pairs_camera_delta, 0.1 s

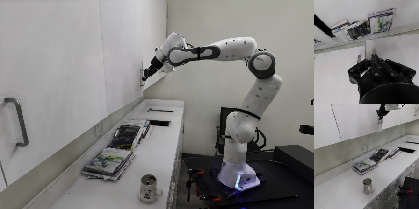R -80 -167 1119, -59 65 49, -45 23 -86, 9. Camera 745, 0 -96 -28

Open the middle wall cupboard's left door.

position x=+90 y=+14 z=-47 rotation rx=+0.6 ry=+4.9 rz=+0.9 grip=-9
